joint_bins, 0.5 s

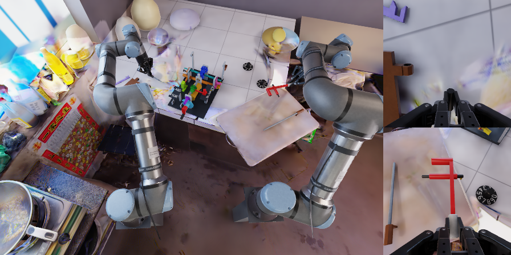R joints -111 -132 -65 -90 115 -125, 634 -573 118, -9 49 -87, 98 18 0, 17. L joints -80 -152 -37 -90 82 316, 837 276 35, -13 -17 -98, 80 -60 0, 13. Camera -122 18 1068, 47 0 -89, -4 -100 -2

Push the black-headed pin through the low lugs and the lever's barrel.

128 128 128 128 128 128 0 128 128 127 128 128 128 1
